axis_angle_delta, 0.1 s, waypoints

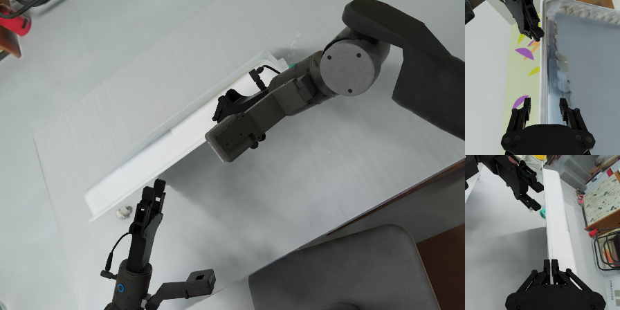R 361 -32 277, 14 88 -46, 79 17 59, 3. L 316 110 258, 74 -61 30, 44 10 -89, 46. Camera 98 -245 844, 34 31 -89, -24 -88 -40

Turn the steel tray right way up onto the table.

right position: 0.0 0.0 0.0; rotation: 0.74 -0.58 -0.35 0.1; gripper: 0.0
left position: 0.5 -2.0 0.3; rotation: -0.34 -0.49 -0.80 1.0
